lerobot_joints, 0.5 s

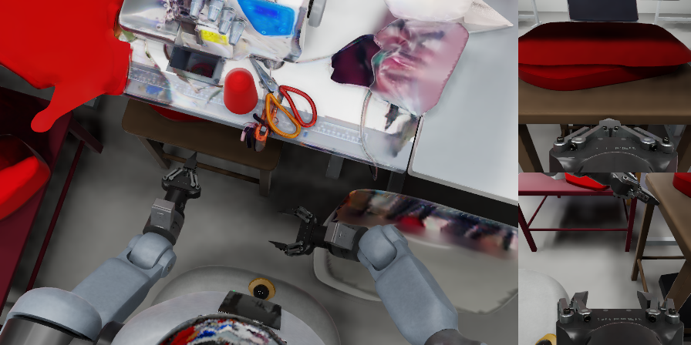R joints -46 61 -31 61 2 14 -37, 284 1 -266, 0 76 -65, 100 0 0, 70. L joints 78 -71 -7 -71 -22 -16 -15, 394 233 -242, 88 0 -48, 0 -100 0, 0. Camera 129 -4 1173, 18 5 -98, 28 -96 0
{"right_j1.pos": -45.9, "right_j2.pos": 61.5, "right_j3.pos": -30.6, "right_j4.pos": 61.2, "right_j5.pos": 2.5, "right_j6.pos": 13.6, "right_j7.pos": -36.8, "right_grip.pos": 67, "left_j1.pos": 77.8, "left_j2.pos": -71.2, "left_j3.pos": -7.2, "left_j4.pos": -70.6, "left_j5.pos": -22.4, "left_j6.pos": -16.4, "left_j7.pos": -14.6, "left_grip.pos": 0}

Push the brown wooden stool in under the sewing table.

{"right_j1.pos": -45.9, "right_j2.pos": 61.5, "right_j3.pos": -30.6, "right_j4.pos": 61.2, "right_j5.pos": 2.5, "right_j6.pos": 13.6, "right_j7.pos": -36.8, "right_grip.pos": 68, "left_j1.pos": 76.6, "left_j2.pos": -71.4, "left_j3.pos": -7.3, "left_j4.pos": -70.3, "left_j5.pos": -22.5, "left_j6.pos": -16.4, "left_j7.pos": -14.3, "left_grip.pos": 0}
